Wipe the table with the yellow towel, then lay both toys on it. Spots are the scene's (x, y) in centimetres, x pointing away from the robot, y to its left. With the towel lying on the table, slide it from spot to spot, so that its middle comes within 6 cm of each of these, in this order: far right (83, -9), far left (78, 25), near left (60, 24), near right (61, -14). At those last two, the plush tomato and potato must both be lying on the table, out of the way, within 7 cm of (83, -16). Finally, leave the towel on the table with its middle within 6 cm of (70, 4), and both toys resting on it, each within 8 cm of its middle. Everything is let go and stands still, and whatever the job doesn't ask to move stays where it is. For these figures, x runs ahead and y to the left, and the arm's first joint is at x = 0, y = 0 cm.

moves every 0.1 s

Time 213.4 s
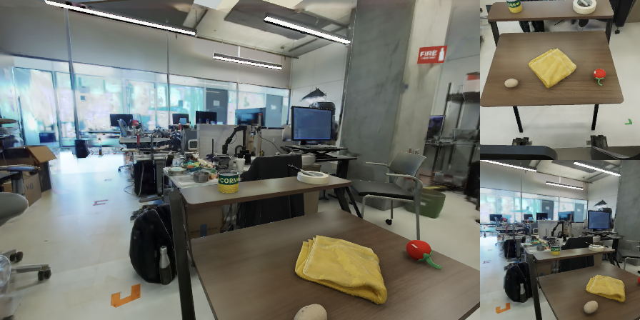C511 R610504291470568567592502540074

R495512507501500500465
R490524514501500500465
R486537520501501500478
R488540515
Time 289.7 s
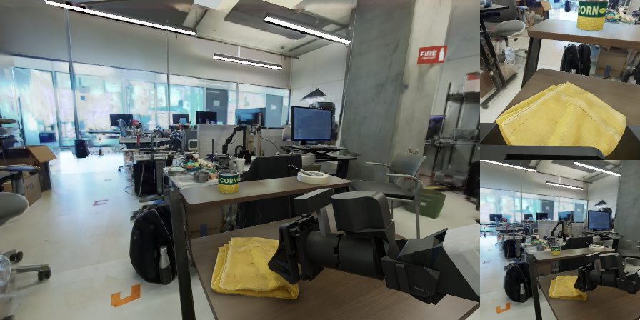C511 R522575350437531571575500567044

R498493503
R499495502
R500497501
R500497501
R499497501
R499498501
R499498501
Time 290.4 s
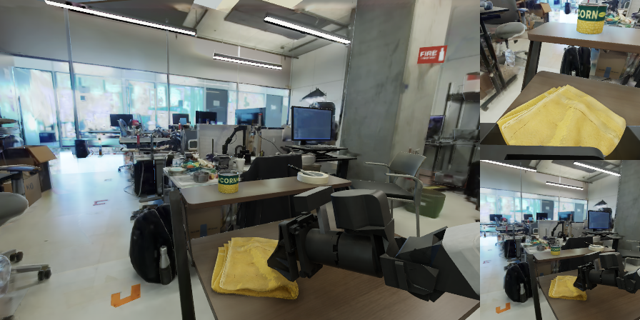C511 R522574350436530571575500567044

R499498501
hold
hold
hold
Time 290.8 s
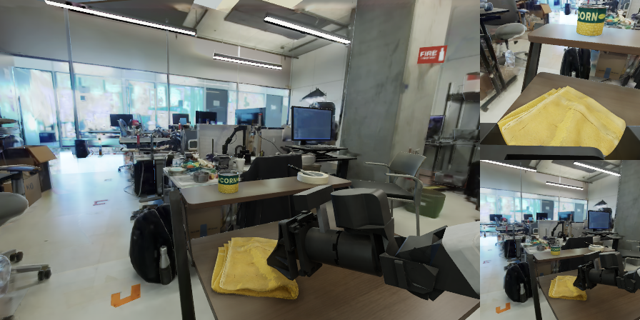C511 R522574351436529571575500567044

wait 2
R501509501500499500500
R501518501500498500500
R501522501
R502523501
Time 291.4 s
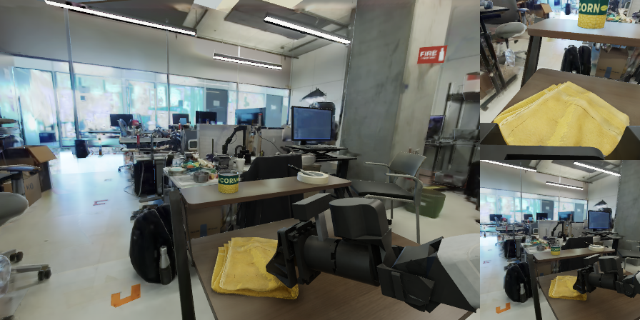C511 R521577351436529571574500567044

R502519501
R501512503
R501514502
R503519500
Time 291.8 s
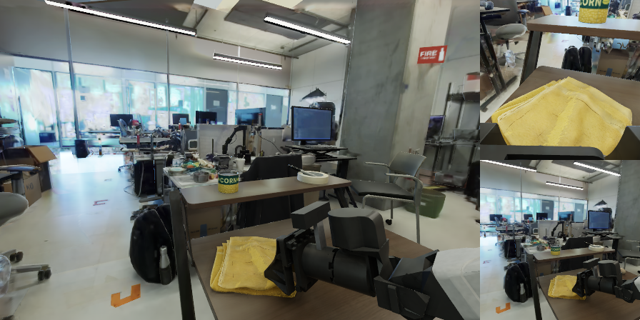C511 R521581351435527572574500567044

R504519499
R506518498498499498500
R506518497497499497500
R506518496496499497500
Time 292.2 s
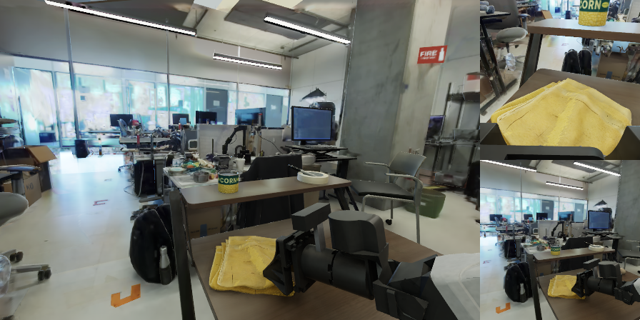C511 R520581352435525572574500567044

R506518496496499497500
R507518497496499497500
R507511491495498495500
R508505486493498494500
R514505474491499491500
R520504465488500488500
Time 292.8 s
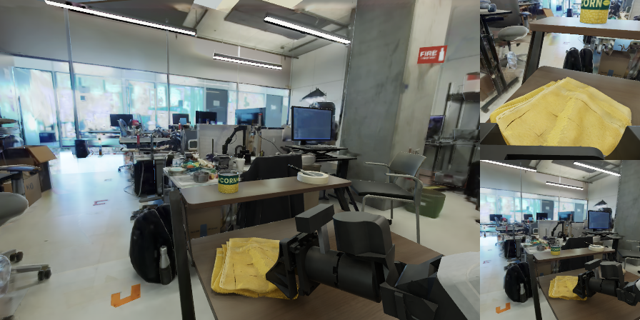C511 R522582349435527571574500568044

R524504459487501487500
R523504455487501488500
R522503452487502488500
R523503450487502488500
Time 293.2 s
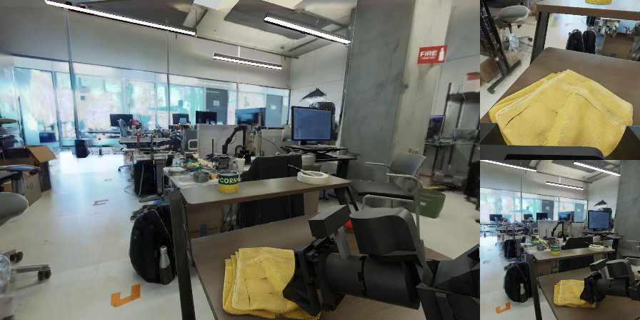C511 R529581337437540567573500569044

R524502450487503488500
R526502450487504488500
R533501456487505488500
R540501460487506487500
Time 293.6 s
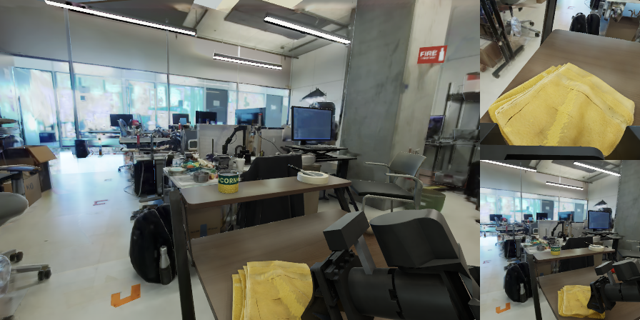C511 R534581324440549563572500569044

R548502478489506490500
R553502494492506492500
R547502501494505494500
R553502510495506495500
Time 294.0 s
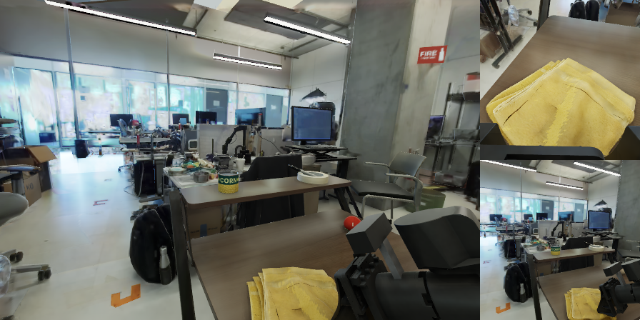C511 R543582321442555561573502568044

R557502515496505495500
R553502512496505494500
R554503512497504494500
R556503512497503494500
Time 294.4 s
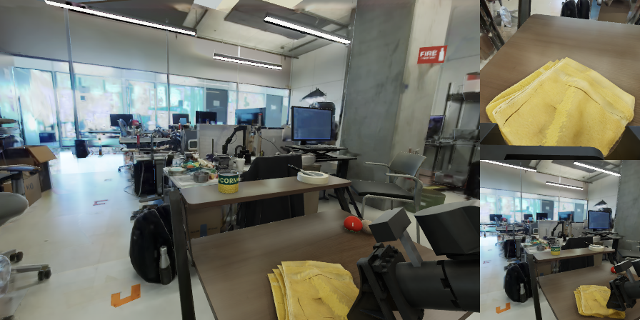C511 R553582327444555562575503566044

R550503508497502494500
R553504509497503493500
R556504510497503493500
R551505507497503493500
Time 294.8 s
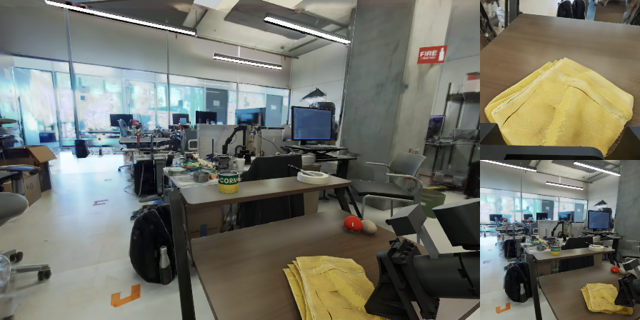C511 R563582332443554562575503566044

R555506508497504493500
R557507508497504493500
R553507505496503493500
R556508506496504493500
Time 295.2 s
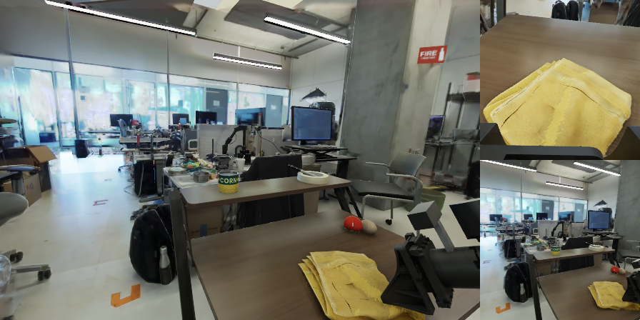C511 R575582338444553564576503565044

R558509507496504493500
R552510503495504493500
R553511503495503493500
R553512503494503493500
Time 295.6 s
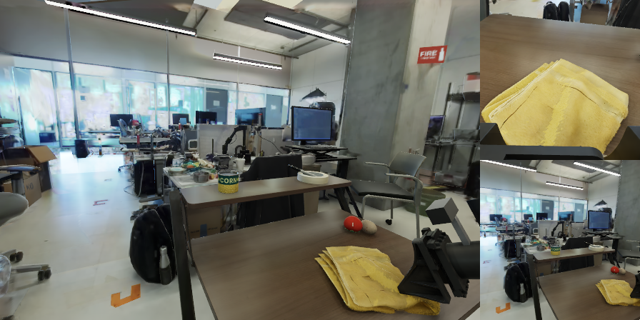C511 R588581343446552566578502563045

R547513500494502494500
R549513503493503494500
R551514505493503494500
R546514504493503494500
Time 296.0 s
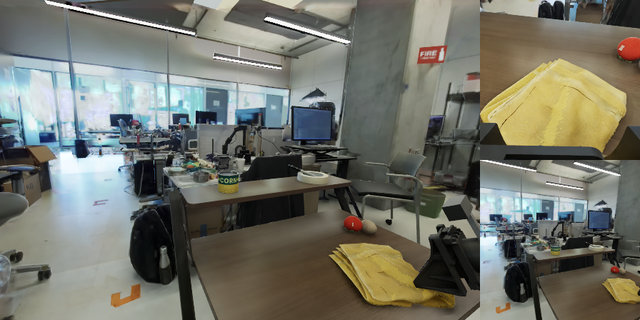C511 R599581348447553566578501562045

R548515505493503495500
R546516503493502495500
R543516502493502495500
R533516497493502495500
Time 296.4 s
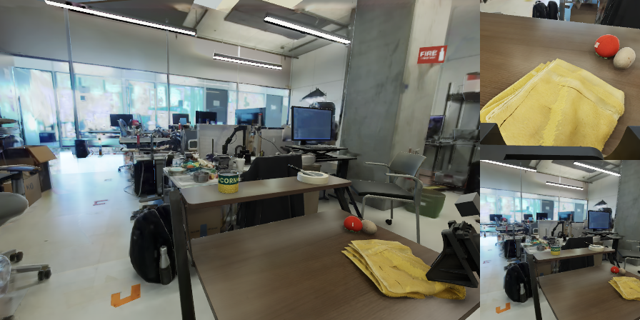C511 R609581352447552567579501562045

R530515495493502495500
R527514494493502495500
R527513495493502496500
R528512496493503496500
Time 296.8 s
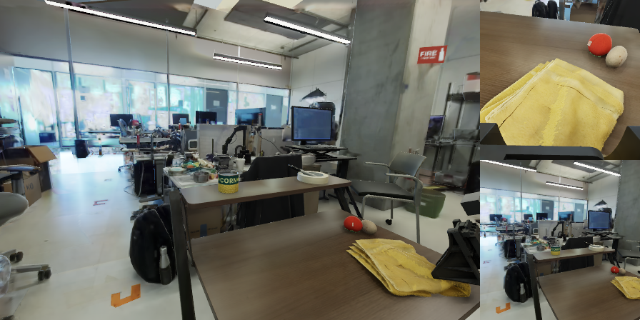C511 R614581354447553566578501562045

R527512496493504496500
R525511496493504495500
R523511495493503496500
R522511495494503496500
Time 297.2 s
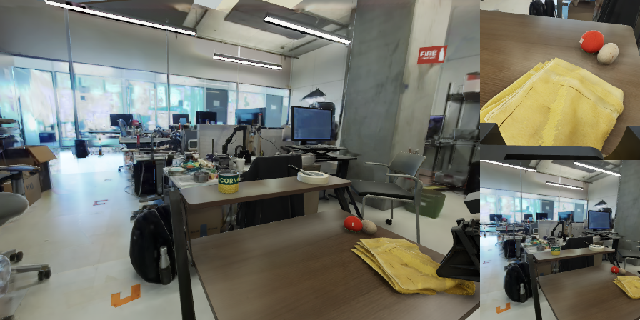C511 R617581355447554566579501562045

R523510496494503496500
R521510495494504496500
R519510494494504496500
R516510493495504496500
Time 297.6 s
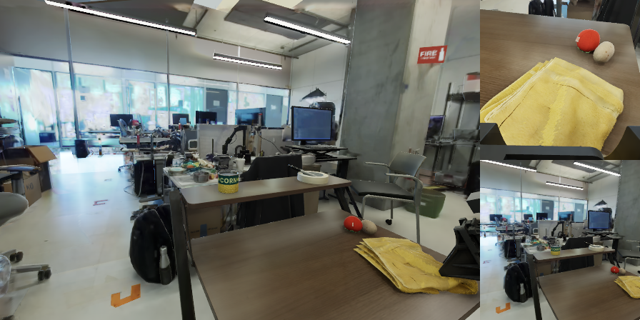C511 R619581356448554566579501562045

R515510493495503496500
R514510493495503496500
R514510493495503496500
R514510493495503497500
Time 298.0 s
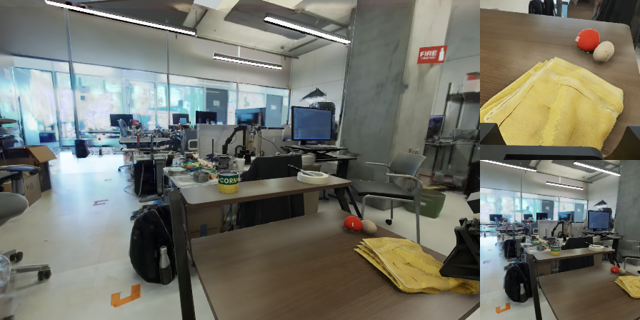C511 R619581356448554566579501562045

R512509493495503497500
R511509493495503497500
R509509493495503497500
R509509493495503497500
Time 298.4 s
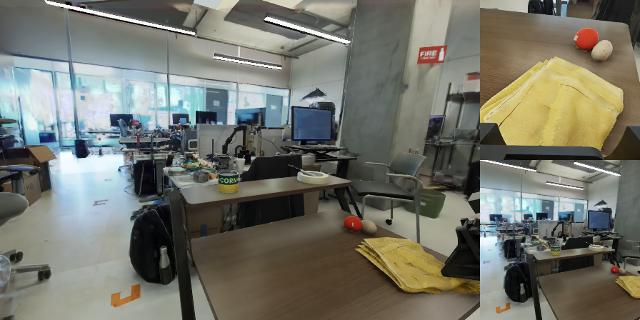C511 R620582356448554566579501562045

R508509493495503497500
R508509493495503497500
R494509490495505497500
R479509488495507497500
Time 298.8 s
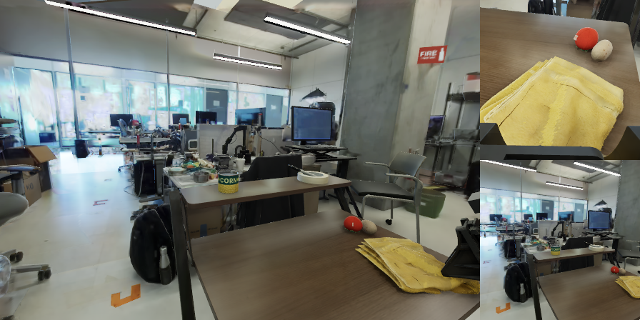C511 R620582356449555566579501561045

R477509487495507497500
R467510485496508498500
R454511482496508499500
R455512480495506500500
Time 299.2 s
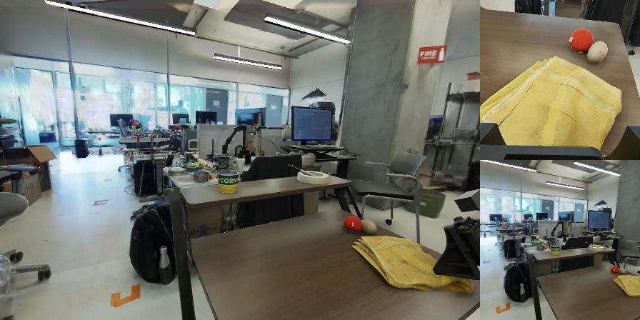C511 R617581357456555571584497554045

R448513476494505501500
R445515473493505502500
R454515474493504503500
R450516472493504503500
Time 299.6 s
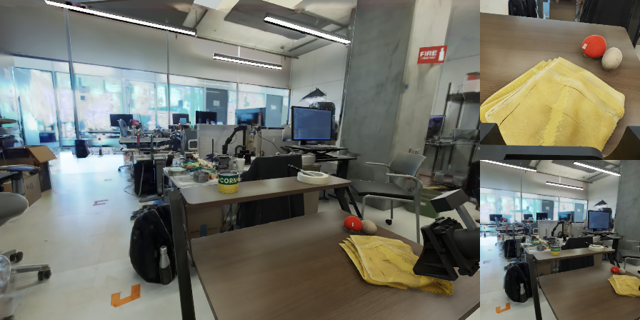C511 R604581356462555574587495549045

R447517471493504504500
R454517473493504504500
R449519474493503504500
R446520476493504504500
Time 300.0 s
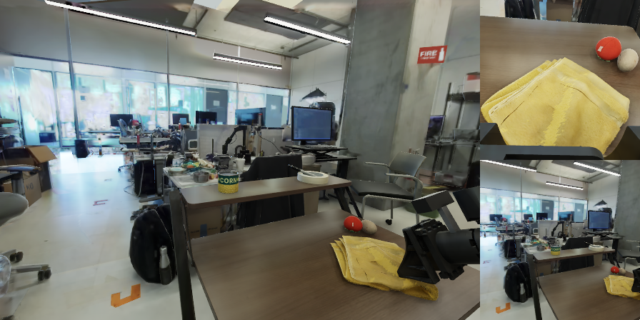C511 R595581353466556576589495545045

R453520479493504504500
R450520486495502504500
R448521492496502505500
R459520492496501505500
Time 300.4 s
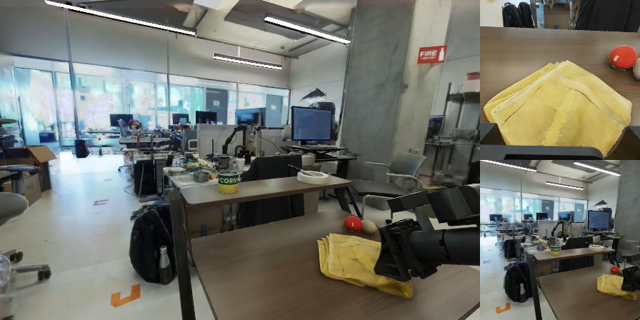C511 R582581356468552579592495540045

R462520498498499505500
R464520504500497506500
R463520516503496507500
R464520519504495507500
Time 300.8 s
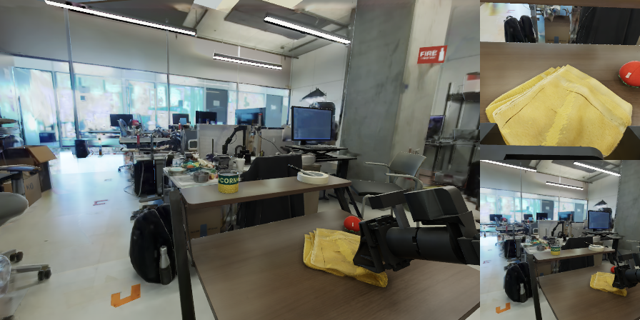C511 R575581364467545583592496539045

R465520520505495507500
R466520521505494507500
R470520520506494507500
R474520519506494507500
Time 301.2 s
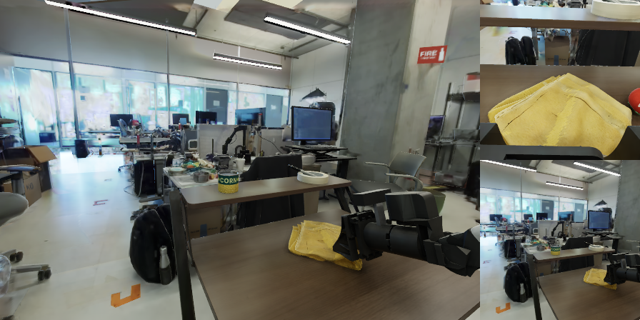C511 R569582376464532588592497539045

R480519516506494507500
R484518514507494507500
R492516513506495506500
R498514512506496506500
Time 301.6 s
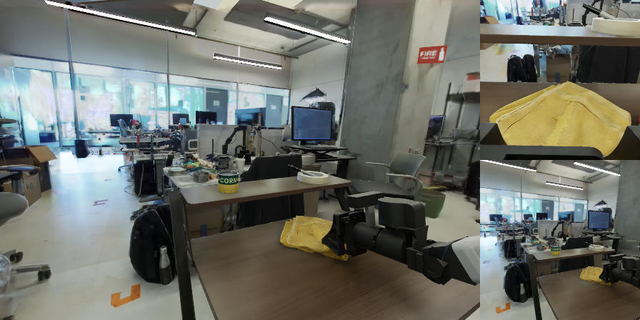C511 R566582384462520590592498540045

R500514506502497504500
R504512502499498502500
R506510500496499500500
R507509500496500500500
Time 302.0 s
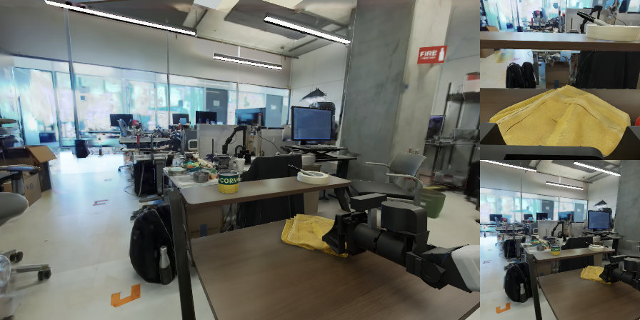C511 R567582387461514591592498539045

R506508500496500500500
R508508500496501500500
R509508501496501500500
R510508501496502500500
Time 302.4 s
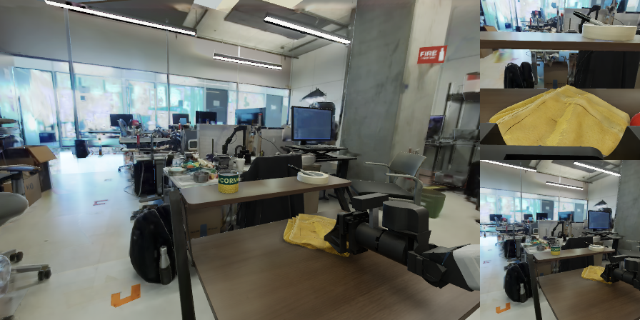C511 R569582388462514592592498538045

R511507501496502501500
R511507502496502501500
R510507501496502501500
R507507500496502501500
